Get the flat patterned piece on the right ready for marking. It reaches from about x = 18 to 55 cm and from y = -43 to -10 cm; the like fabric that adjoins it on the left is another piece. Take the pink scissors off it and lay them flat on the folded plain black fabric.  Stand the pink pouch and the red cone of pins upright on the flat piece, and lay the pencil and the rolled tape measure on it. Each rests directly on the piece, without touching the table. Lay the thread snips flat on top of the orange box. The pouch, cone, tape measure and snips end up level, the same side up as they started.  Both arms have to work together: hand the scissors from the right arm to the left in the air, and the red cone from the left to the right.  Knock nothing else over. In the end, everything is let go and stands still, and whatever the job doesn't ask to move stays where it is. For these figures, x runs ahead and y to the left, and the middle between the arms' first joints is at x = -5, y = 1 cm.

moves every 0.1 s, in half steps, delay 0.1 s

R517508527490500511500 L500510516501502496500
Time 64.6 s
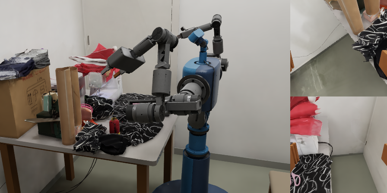C520 R550600809414535536540502592068 L455603585430564532565539565068

R533514552482498521500 L502516533503504495500
R553524584473498540500 L503524545504506493500
R566532609466500556500 L503528553503506489500
R561542621464504573500 L502530557503506489500
R551548623466508580500 L502530557505508488500
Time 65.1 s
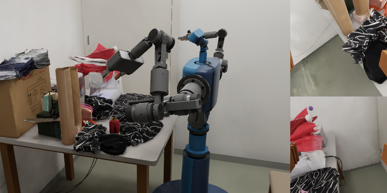C520 R562606830405511530532532589068 L455609595436568536570533564068

R533540619469514576500 L502530557505508488500
R504518573479510550500 L502516533503504495500
R496516583478512555500 L502516533503504495500
R471502618470518571500 L502524549504506491500
R444516635463518569500 L502530559503506489500
